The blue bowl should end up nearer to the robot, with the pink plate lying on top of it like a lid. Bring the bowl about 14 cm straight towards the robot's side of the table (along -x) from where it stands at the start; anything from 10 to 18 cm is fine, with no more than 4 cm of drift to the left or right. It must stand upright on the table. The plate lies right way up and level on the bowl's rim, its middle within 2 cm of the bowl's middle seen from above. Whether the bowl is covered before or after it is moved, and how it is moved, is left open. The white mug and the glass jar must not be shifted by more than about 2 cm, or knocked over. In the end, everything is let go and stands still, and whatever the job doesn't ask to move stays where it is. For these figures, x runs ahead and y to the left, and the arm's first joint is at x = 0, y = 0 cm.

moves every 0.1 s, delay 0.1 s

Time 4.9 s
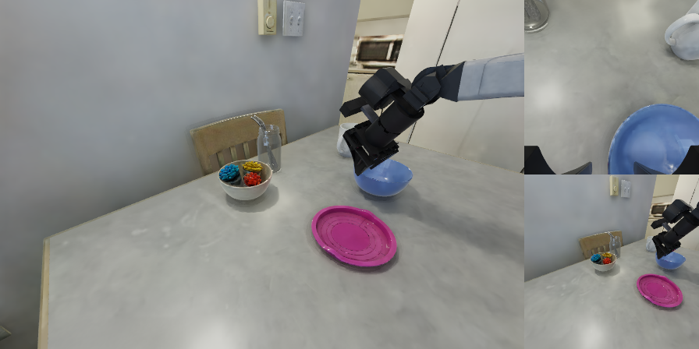C531 R565572373487582556589485542045

R501523500497498498500
R500523500497498498500
R501524499496498498500
R502524498496498497500
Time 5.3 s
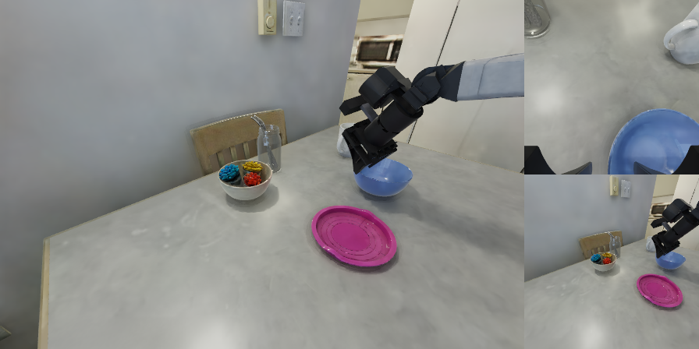C531 R565572374486581557589485542045

R503523497495498497500
R503518497496499498500
R502509498
hold
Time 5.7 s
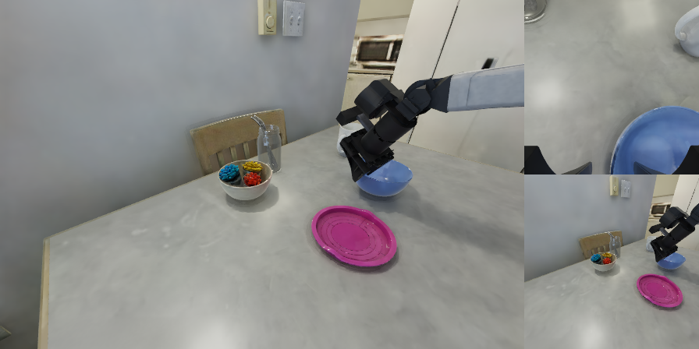C531 R565578374488583554589485544045

R500497499
R500497499
R500497499
R500497499
R500497499
R500497499
R500497499
R500498499
R500498499
R500498500
R500497500
